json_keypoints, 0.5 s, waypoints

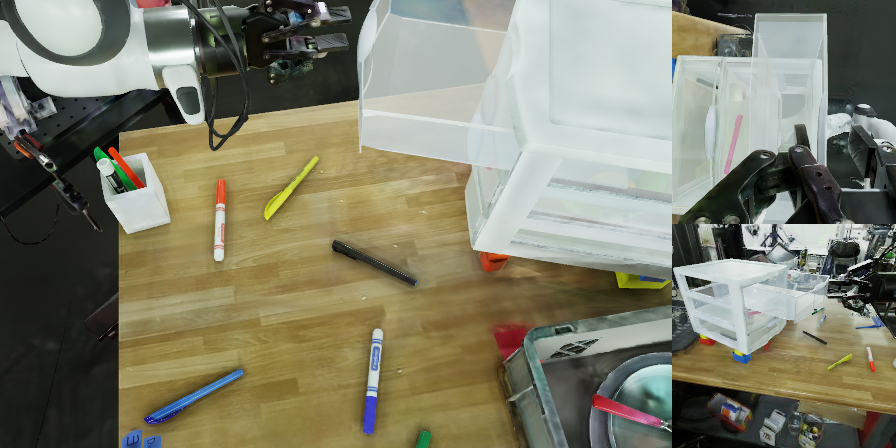R 507 205 285, 55 83 -6, 3 5 100, 30. Camera 860 -186 777, -32 35 -88, 73 68 1
{"arm": {"points": [440.9, 104.5, 292.2, 505.9, 203.3, 259.9, 507.5, 205.8, 310.3]}}

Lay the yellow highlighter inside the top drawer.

{"arm": {"points": [407.8, 79.4, 288.5, 470.4, 179.7, 256.3, 470.5, 183.3, 306.1]}}
